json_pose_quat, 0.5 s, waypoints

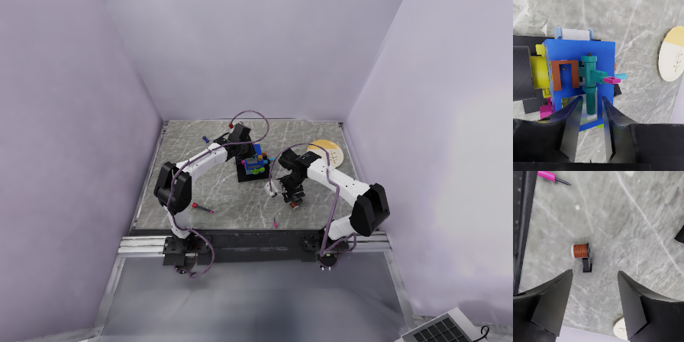R 190 -150 121, -10 26 -96, 91 42 2, 60. L 389 16 158, 61 -33 -72, 11 -87 49, 27. Camera -196 22 937, 53 -3 -85, -2 -100 2
{"right": {"position": [0.190, -0.150, 0.121], "rotation": [0.115, -0.532, -0.835, -0.084], "gripper": 0.060}, "left": {"position": [0.389, 0.016, 0.158], "rotation": [0.223, 0.918, 0.132, 0.301], "gripper": 0.027}}

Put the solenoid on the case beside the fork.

{"right": {"position": [0.170, -0.172, 0.080], "rotation": [0.033, -0.510, -0.859, -0.021]}, "left": {"gripper": 0.028}}
